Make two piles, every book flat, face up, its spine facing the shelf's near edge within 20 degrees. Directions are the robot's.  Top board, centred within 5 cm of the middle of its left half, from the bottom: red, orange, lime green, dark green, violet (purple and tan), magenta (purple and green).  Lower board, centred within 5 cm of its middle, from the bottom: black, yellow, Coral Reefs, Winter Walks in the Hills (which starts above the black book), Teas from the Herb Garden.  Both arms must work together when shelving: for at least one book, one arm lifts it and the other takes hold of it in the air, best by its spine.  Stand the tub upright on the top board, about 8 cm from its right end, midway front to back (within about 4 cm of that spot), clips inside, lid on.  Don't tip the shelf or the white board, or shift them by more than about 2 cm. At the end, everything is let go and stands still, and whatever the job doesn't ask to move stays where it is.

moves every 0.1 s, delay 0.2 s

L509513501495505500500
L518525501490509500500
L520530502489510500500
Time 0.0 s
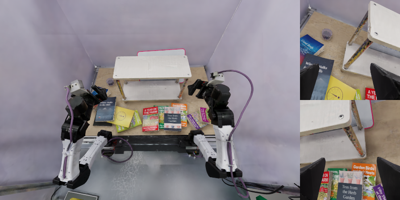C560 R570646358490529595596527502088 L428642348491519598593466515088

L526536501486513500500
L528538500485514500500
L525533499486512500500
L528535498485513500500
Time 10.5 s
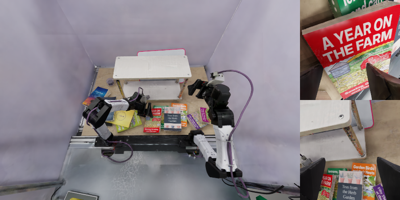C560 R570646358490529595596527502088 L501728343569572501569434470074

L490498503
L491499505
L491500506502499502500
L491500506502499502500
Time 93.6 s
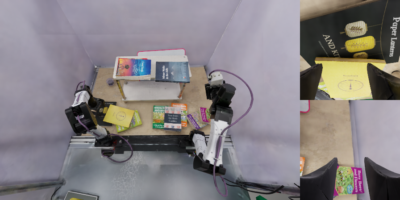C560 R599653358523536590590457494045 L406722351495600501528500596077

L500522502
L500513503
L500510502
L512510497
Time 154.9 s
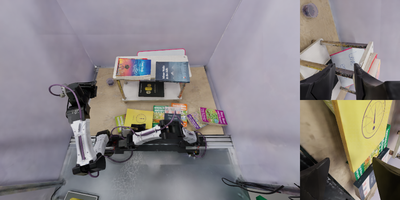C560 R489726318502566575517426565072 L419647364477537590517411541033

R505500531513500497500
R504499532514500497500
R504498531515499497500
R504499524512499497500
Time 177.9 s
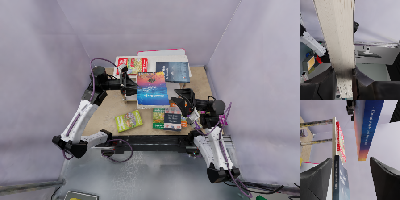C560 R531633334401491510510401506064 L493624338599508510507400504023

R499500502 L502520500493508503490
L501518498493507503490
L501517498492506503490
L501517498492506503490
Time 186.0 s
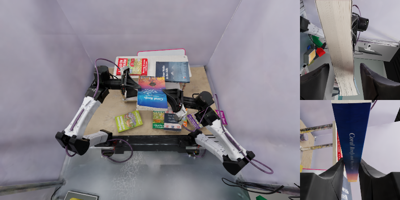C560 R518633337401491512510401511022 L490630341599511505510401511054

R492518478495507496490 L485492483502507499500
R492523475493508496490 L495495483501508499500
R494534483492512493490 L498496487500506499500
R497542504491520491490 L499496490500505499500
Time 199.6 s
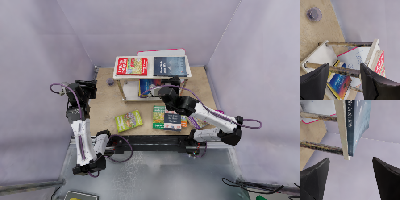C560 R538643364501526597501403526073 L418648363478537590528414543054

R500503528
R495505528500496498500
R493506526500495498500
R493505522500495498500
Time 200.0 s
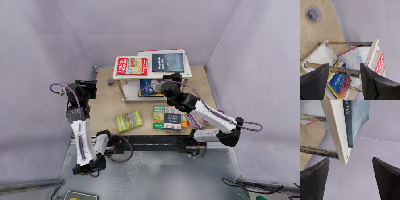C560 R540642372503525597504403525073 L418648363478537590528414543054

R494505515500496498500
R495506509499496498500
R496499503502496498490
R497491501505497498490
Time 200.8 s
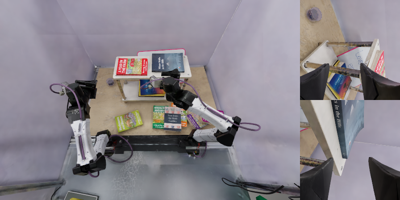C560 R539640377500522598502402522048 L418648363478537590528414543054

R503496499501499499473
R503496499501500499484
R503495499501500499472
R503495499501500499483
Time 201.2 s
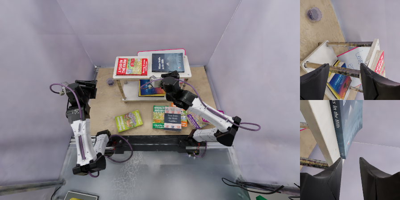C560 R538639377500521598501402521017 L418648363478537590528414543054

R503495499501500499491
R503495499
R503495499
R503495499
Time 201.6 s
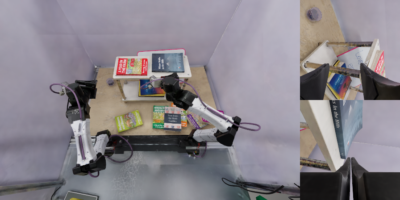C560 R538639377500521598501402521000 L418648363478537590528414543054

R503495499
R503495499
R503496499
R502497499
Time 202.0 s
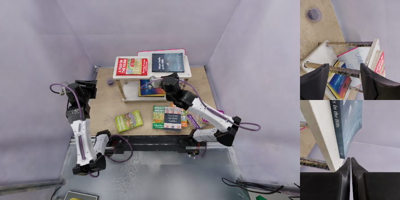C560 R539639377500521598500402521000 L418648363478537590528414543054

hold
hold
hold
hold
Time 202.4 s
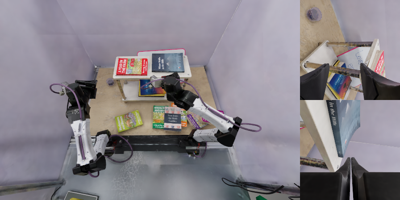C560 R539638377500520598500402520000 L418648363478537590528414543054

R497499511499500509514
R495498521498501517507
R491498530496501524507
R486504536494500527500
R482511536493497528500
R481513535492496529500
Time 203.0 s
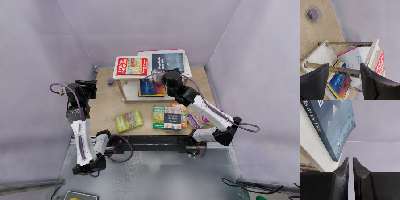C560 R540633383501519598519403518005 L418648363478537590528414543054

R482513534492496530507
R481511534492496531507
R481512534492496531508
R481513534492496531500
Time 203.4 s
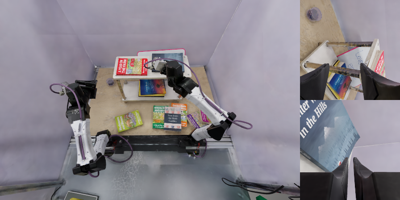C560 R538632393497521598541411521010 L418648363478537590528414543054

R481514534492496531506
R482513533492496532500
R482513533492496532506
R482513533492496532500
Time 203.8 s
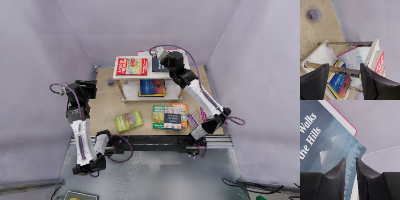C560 R536631403492523597564426523017 L418648363478537590528414543054

R482512533492496532506
R482513533492496532500
R482513533492495532500
R483512532492495532500
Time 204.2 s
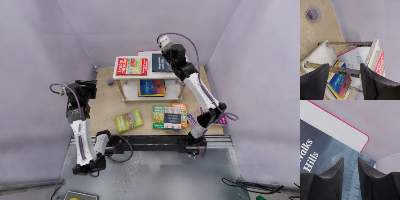C560 R535631413486522597582448524024 L418648363478537590528414543054

R484512523493495524500
R484510521494495523500
R485510518494495521500
R486507520495496521500
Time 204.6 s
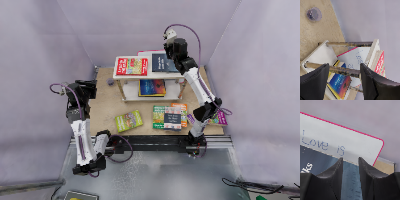C560 R533632422481522596593471525025 L418648363478537590528414543054

R490508516495497516500
R489509515495497514500
R489509512496496512500
R491508513496496512500
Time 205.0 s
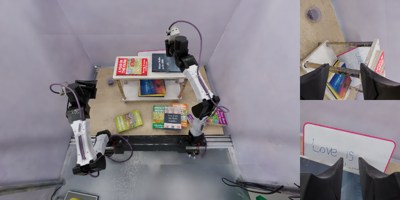C560 R531632427477521595596488526025 L418648363478537590528414543054

R492511513496497512500
R492509514496497512500
R491509514496497512500
R491506512497496510500
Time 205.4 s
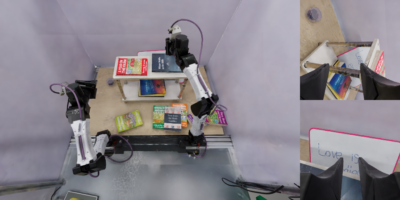C560 R531632430475520595597498526025 L418648363478537590528414543054

R493507508498497507500
R493508505498497505500
R493508504498497503500
R494508504498497503500
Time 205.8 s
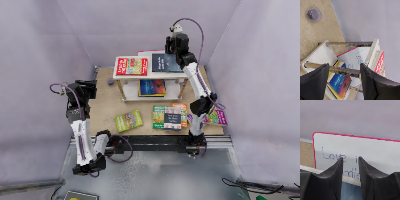C560 R530632432474519595597504526025 L418648363478537590528414543054

R494508504498496502500
R494508504498497502500
R496507504
R498504503
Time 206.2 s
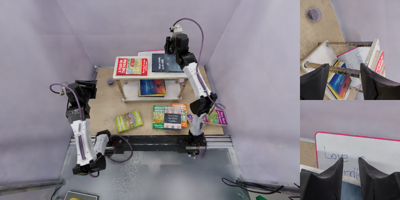C560 R530632432472520594596506527025 L418648363478537590528414543054

hold
R501497500
R501496500
R501497499
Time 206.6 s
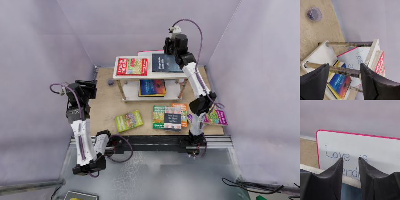C560 R528635433470521593595507529025 L418648363478537590528414543054

R501497499
R501497499
R501498499
R501498499
R501498499
R501498499
R500498499
R500498499
R500498499
R500498499
R500498499
R500498499
R500498499
R500504500497500500500
R500511500494500500500
R500519500490501500500
R499532502486501499500
R499544504482501498500
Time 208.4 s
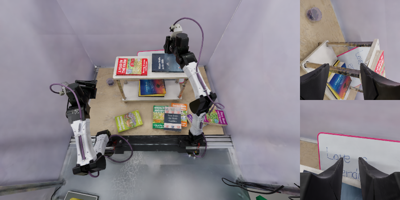C560 R529630432470519594595508529025 L418648363478537590528414543054

R499550504480501498500
R500543502483501498500
R501534501487501498500
R502525499491501499500
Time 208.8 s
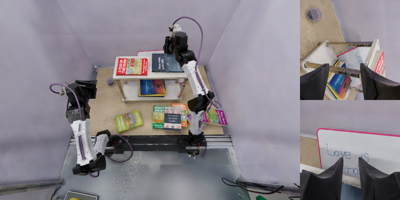C560 R528636433471527592596510528025 L418648363478537590528414543054

R501519500493500499500
R501518493493500499500
R501518485492501499500
R501517478491501499500
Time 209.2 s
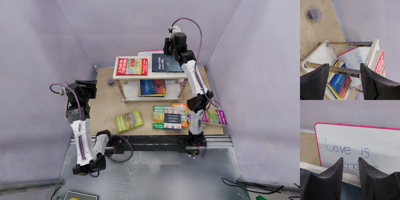C560 R529639433471532590596510527025 L418648363478537590528414543054

R502512471492501500500
R503501467495501500500
R503501463495501500500
R500505465494501499500
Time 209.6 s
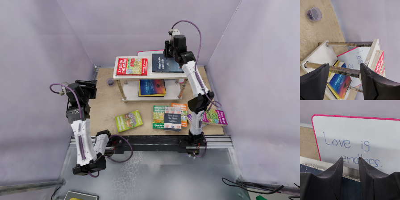C560 R530642428472537589596512525025 L418648363478537590528414543054

R498509467494501499500
R499512476494501499500
R500514477494501498500
R501513479494501498500
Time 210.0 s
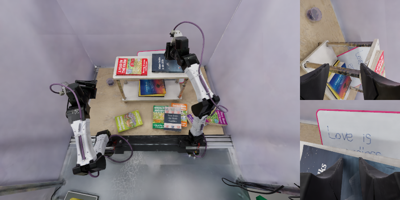C560 R530640421471538588596513526025 L418648363478537590528414543054

R501513479495501498500
R500513482495501498500
R500513483495501498500
R500513485495502498500
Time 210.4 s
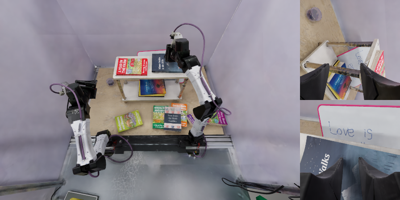C560 R530640416471539588596513526025 L418648363478537590528414543054

R501513484495502498500
R501513483495501498500
R501513483495501498500
R501513485495501498500
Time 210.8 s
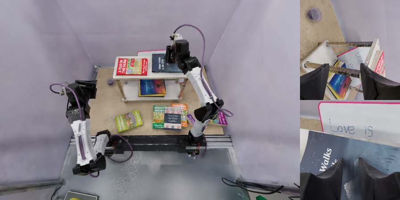C560 R530640414472539587596513525025 L418648363478537590528414543054

R501512488495501498500
R501512491495501498500
R501512492496501498500
R501512492496501498500
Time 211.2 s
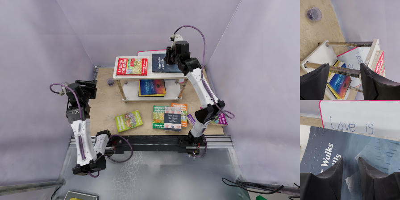C560 R529640411471540587596513525025 L418648363478537590528414543054

R501512492496501498500
R501512493496501498500
R501512495496501499500
R501511497496501499500
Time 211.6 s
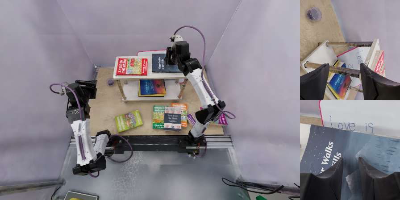C560 R530640410472540587596513525025 L418648363478537590528414543054

R500511498496500499500
R500510499496500498500
R500510499496500498500
R500510499497500498500
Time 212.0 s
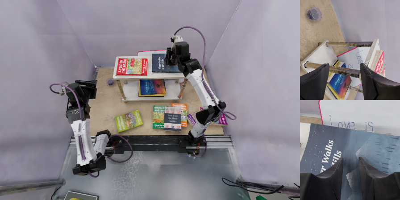C560 R530640410473540587596514524025 L418648363478537590528414543054

R500510499497500498500
R500510499497500498500
R500509499497500499500
R500509499497499499500
R500509499497499499500
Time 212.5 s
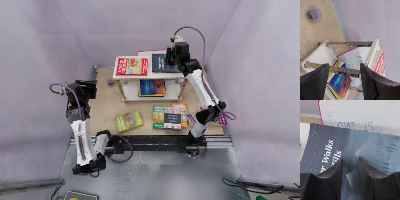C560 R530641410473540588596513524025 L418648363478537590529414543054

R500509499497499499500
R500496495497499499500 L506496503501504507500
R500483491497499499500 L512493506502509513500
R505476490500495495506 L517490509503513519500
R509472492504491491506 L519487512504516523500
R514468496510486488511 L518486513505516525500
R517464500514482485507 L517485515506516526500
R519460505519480485511 L518485515506516527495
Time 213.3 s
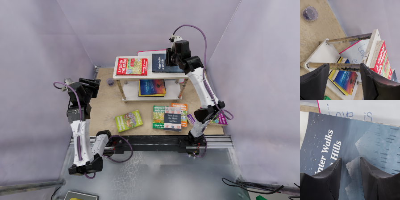C560 R532641404473551582596507528032 L424646365486533593547419536054

R519457507522478485507 L519484515506516527495
R516454507524476485511 L520484514507516527495
R517451505525475484507 L521484514507516527500
R521451503526476483511 L521485514507515527500
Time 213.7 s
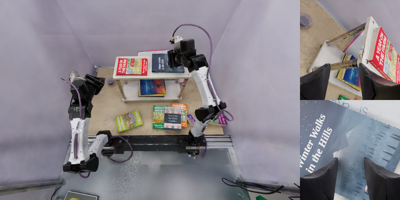C560 R537641403468554578590494542044 L429644368494528596567430525049

R521450501526476483507 L522484514508515527500
R519450500527475484512 L522484514508515527500
R519450498527475483507 L521485513508515526500
R518450498528475483511 L522485513508515526500
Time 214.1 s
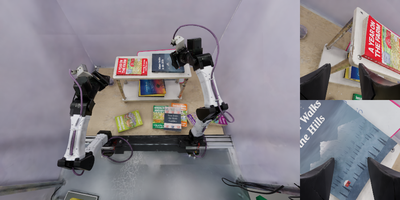C560 R544640404461554574578476558057 L436641371504523597584446509048

R518451497528474483507 L523485513509515526500
R517451496529474483512 L525486512509516526494
R517453496529474483507 L525486511509516526494
R515454496530474483508 L525486511509516526495
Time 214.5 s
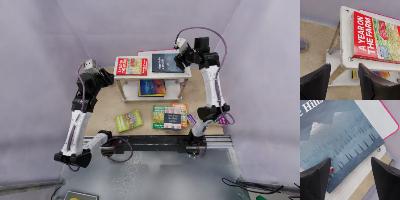C560 R551638403454555570559461570069 L443639375514521597594467494048

R515457496529474483500 L527486511509516526500
R515459496530474483500 L528487510509517526500
R515462496529474482500 L528486509510517526500
R512467498529474482500 L528486508510517525500
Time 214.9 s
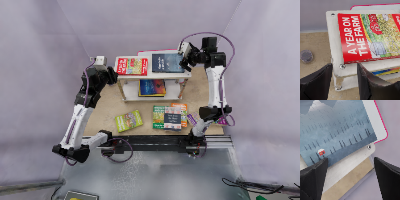C560 R557637401447555564534444576078 L451637379524521595597493477043

R508469499529473482500 L529488508510517525500
R502467502526478488500 L530489507509518525495
R498466504523484493500 L529490507509518526495
R496465506521489497500 L529491506509518526495
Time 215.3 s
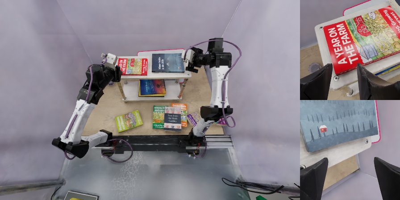C560 R562638399444558559511435575078 L457635382532521592592513464042

R496464508519492499500 L529495505508518526500
R497464508518494500500 L530498504507518526500
R497464508518495501500 L530499504506518526500
R498467509516496501500 L530500503507518526500
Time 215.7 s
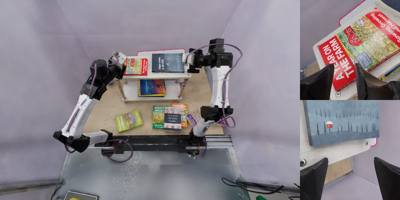C560 R562638398442559556502432573078 L464631385542521588581537453037

R498473509514498501500 L530501503507518526500
R499477507512499501500 L530503502507518527500
R500484506508500500500 L530503502507518527500
R500490503505500500500 L530503502507518527495
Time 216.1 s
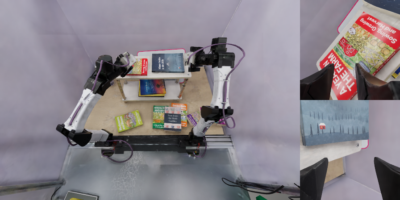C560 R562633399439553559500426567078 L472629387549525583562557446037

R501496502 L529505501507518526495
R501498501 L529506500507518526495
L529507500507518526500
L530507500507518526500
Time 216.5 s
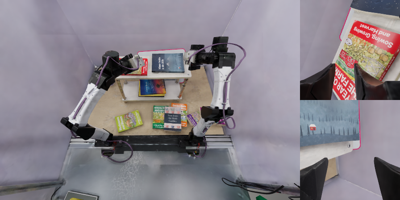C560 R561630401438549562500422562078 L480628390555532577536574444033

L530508500507518526500
R501502499 L529509499507518526500
R501503500 L528511499507519526500
R501503500 L527512499507519526500
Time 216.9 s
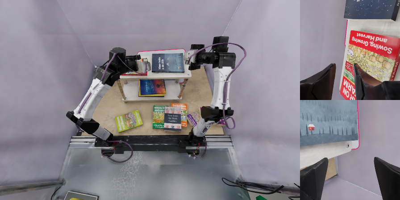C560 R561629400438548562500421561078 L487627392558538572510584447032

R501503500 L527513498507519526500
R501503500 L528515498507519526500
R501503499 L529516497506519527500
R500503500 L527517497506518526500
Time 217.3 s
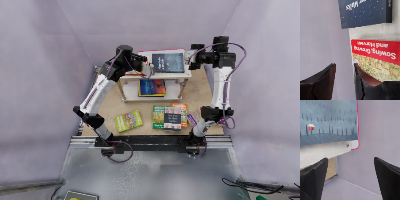C560 R561629400438548562500421561078 L493628394559544567487588454032

R500503500 L523518497505516523500
R500503499 L518519495504514521500
R500503500 L511516494502510515500
R500502500 L510512495502508513500
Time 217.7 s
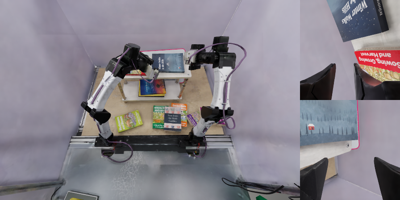C560 R562629400438548562500421562078 L501630395559552561461585465032

R500502500 L510512495502508512500
L512513496502508512500
L514515496501508512500
L514516496501508513500
